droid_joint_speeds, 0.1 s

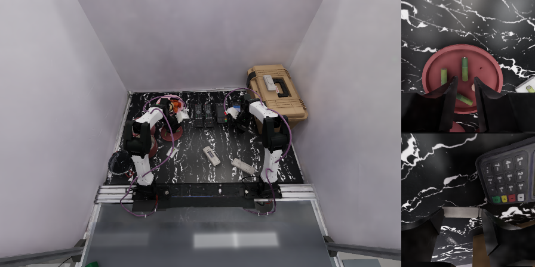R joints 9 118 90 -55 -11 -56, 396 -241 34, 9 19 -98, 92 -40 0, 61. L joints -10 114 83 -48 24 63, 388 200 38, 12 -44 -89, -96 -27 0, 28. Camera -179 32 952, 50 0 -86, -1 -100 0

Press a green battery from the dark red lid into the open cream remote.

[0.00, 0.00, 0.00, 0.00, 0.00, 0.00, 0.40, 0.00, 0.03, -0.08, 0.12, 0.00, 0.00, 0.70]
